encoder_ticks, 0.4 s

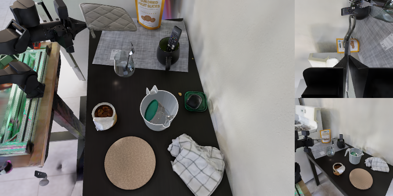R joints 47 39 16 8 20 91, 237 172 207, 87 44 -24, -18 -17 -97, 1. Camera 432 -410 714, 3 45 -89, 100 -7 0
2584,2494,2235,2139,2271,3088,1

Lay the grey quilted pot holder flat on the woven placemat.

2544,2841,2200,2385,2279,3182,0
